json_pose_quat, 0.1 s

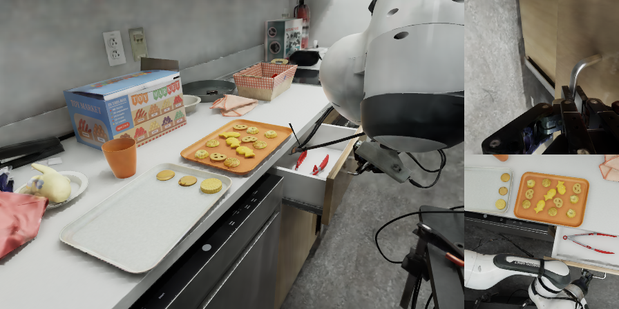R 337 -439 89, 37 -42 -83, 87 -15 47, 8. Camera 373 460 577, 36 -81 -46, -92 -38 -5
{"arm": {"position": [0.337, -0.439, 0.089], "rotation": [0.293, 0.759, 0.581, 0.018], "gripper": 0.008}}

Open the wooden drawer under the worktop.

{"arm": {"position": [0.266, -0.426, 0.087], "rotation": [0.285, 0.761, 0.582, 0.016], "gripper": 0.000}}
